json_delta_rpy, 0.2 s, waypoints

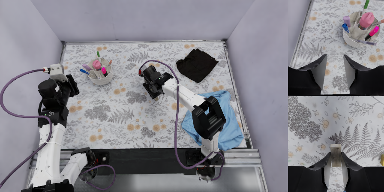R 346 -44 43, 26 19 -95, 58 -81 0, 20. L 340 364 218, 88 15 -45, 17 -99 1, 37. Camera 4 9 896, 37 0 -93, -1 -100 -1

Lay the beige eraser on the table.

{"right": {"position": {"x": -6.7, "y": 38.0, "z": 10.5}, "rotation": {"roll": -0.9, "pitch": 1.0, "yaw": 5.0}, "grip": 0.00}, "left": {"position": {"x": 0.2, "y": -0.6, "z": 0.5}, "rotation": {"roll": -0.3, "pitch": -0.6, "yaw": 0.3}}}
